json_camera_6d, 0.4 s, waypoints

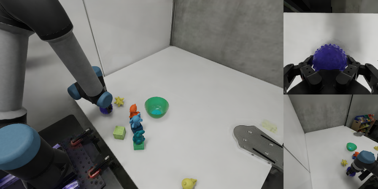R -236 90 926, 5 73 68, -66 -49 57, 85. Camera 728, -5 -73 -68
{"arm": {"position": [-0.236, 0.090, 0.926], "rotation": [-0.754, 0.472, -0.456, -0.655, -0.493, 0.572], "gripper": 0.085}}

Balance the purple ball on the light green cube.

{"arm": {"position": [-0.235, 0.089, 0.927], "rotation": [-0.755, 0.474, -0.454, -0.655, -0.494, 0.573], "gripper": 0.045}}
